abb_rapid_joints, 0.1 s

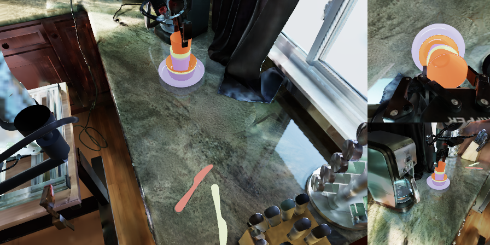R joints 15 7 -10 -114 1 122 4, 580 49 160, -1 0 -100, 0 100 0, 76. Camera 337 -672 679, 20 57 -80, 94 -34 -1
MoveAbsJ [14.7,6.8,-10.1,-114.1,0.8,121.9,3.8], vmax, fine, tool0;
g_MoveTo 76.4;

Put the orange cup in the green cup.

MoveAbsJ [14.6,7.1,-10.0,-116.0,1.2,124.2,3.6], vmax, fine, tool0;
g_MoveTo 36.4;
